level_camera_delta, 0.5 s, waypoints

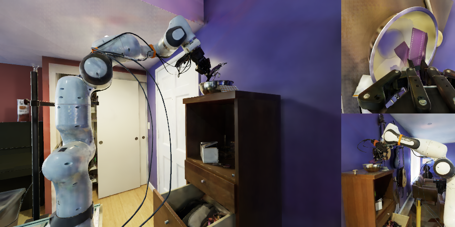R 227 -214 785, 58 77 26, 59 -62 52, 15. Camera 511, 0 0 100, 100 1 0

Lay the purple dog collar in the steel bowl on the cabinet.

R538558521499509517485
